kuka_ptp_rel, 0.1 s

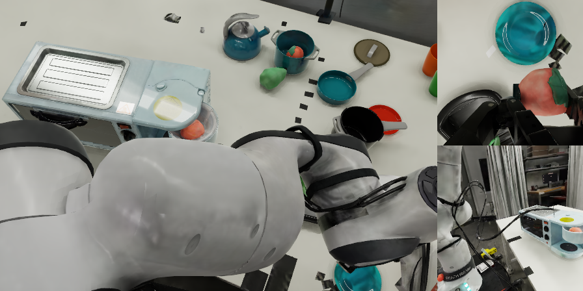R joints -49 25 -13 -108 9 133 -121, 311 -556 127, 1 -1 -100, -81 59 -1, 48. Camera 96 -322 874, 47 10 -88, 20 -98 0

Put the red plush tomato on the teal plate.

PTP_REL {A1 -0.58, A2 0.52, A3 -0.02, A4 0.65, A5 0.05, A6 -0.21, A7 0.01}
GRIP(7.0)
